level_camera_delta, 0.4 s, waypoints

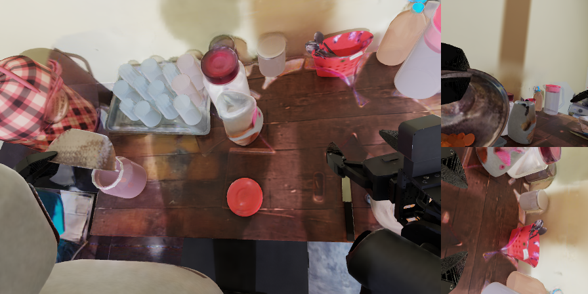R 159 535 207, -14 61 78, 98 1 17, 92. L -487 415 176, 81 3 59, 3 99 -10, 5. Camera 716, -23 91 36, 97 24 0

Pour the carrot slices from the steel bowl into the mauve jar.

L494502482515500496495
